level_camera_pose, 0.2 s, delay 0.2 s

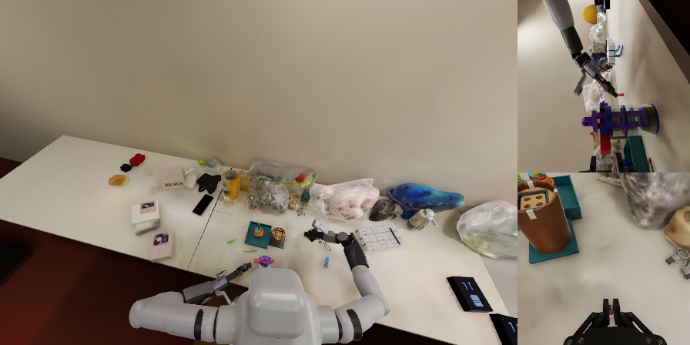R 334 1229 534, -66 64 40, 52 -1 86, 5. L -31 1167 318, 86 -1 52, -1 100 2, 27. Camera 1269, 2 76 65, 100 -2 0
R584807384434564540552499586005 L492792329586499552499600502027

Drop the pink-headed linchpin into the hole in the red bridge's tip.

R583797383434564540551500586000 L492792329586499552500600502027
